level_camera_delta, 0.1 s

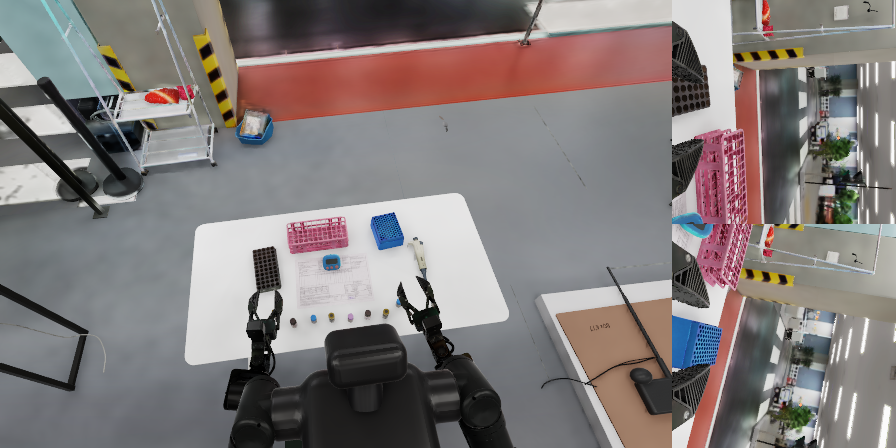R 212 1161 516, -27 3 96, 94 -19 28, 50. L -267 1189 494, -4 15 99, 100 1 4, 50. Camera 1366, -2 84 54, 100 3 0

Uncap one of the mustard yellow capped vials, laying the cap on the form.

R471506489500481492482 L499519475497503501485
